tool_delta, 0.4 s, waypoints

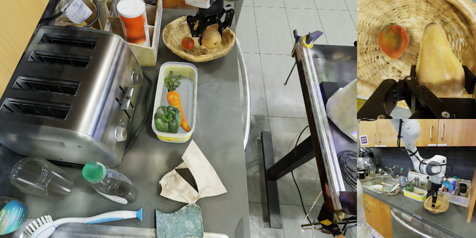R 104 545 575, 11 99 -4, 96 -9 27, 63. Camera 607, 0 89 46, 100 0 0

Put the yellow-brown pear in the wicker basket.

R502497518502498498459
